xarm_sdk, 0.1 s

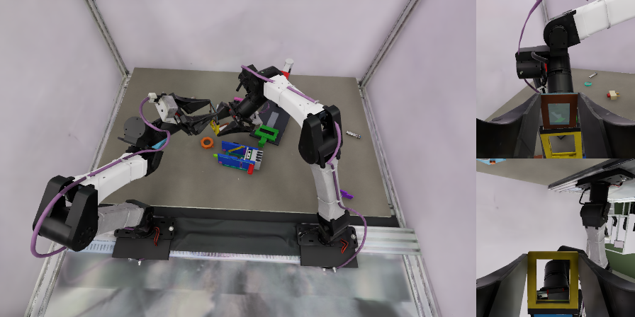R 301 75 196, -35 68 -65, -87 -49 -5, 56. L 277 92 317, 43 -84 33, -86 -49 -15, 43. Camera -192 -1 869, 49 1 -87, 4 -100 2
right.set_servo_cartesian([300.8, 75.1, 195.7, -175.6, 49.3, -57.1])
right.set_gripper_position(540)
left.set_servo_cartesian([277.5, 92.3, 317.3, -24.6, -68.8, 142.9])
left.set_gripper_position(418)

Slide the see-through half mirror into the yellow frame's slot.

right.set_servo_cartesian([299.9, 76.0, 197.9, -176.4, 50.3, -57.9])
right.set_gripper_position(412)
left.set_servo_cartesian([282.8, 93.4, 282.2, -16.2, -75.0, 134.9])
left.set_gripper_position(292)
